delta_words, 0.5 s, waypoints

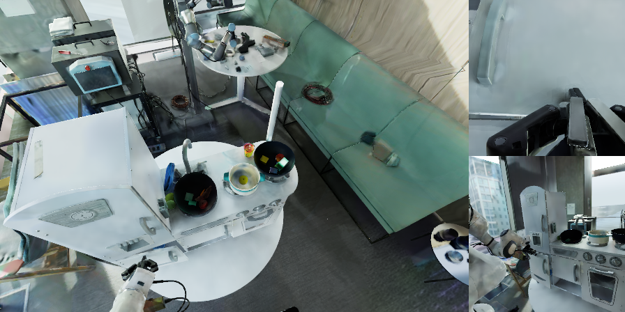R -351 939 146, -19 73 66, -96 0 -27, 1. Camera 1284, 0 82 57, 100 0 0

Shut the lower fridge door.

R right 1 down 4 away 19 tipaway 2 cw 2 close 1
